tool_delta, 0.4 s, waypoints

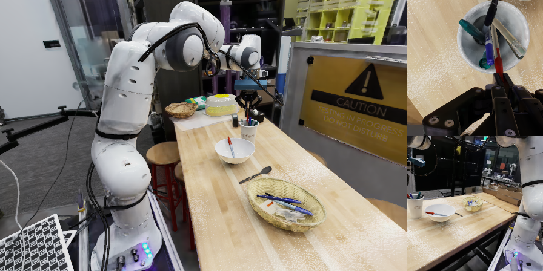R 198 380 947, 0 100 1, -97 0 26, 7. Camera 543, -3 46 89, 100 6 0

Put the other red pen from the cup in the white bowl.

R477499458500501500493
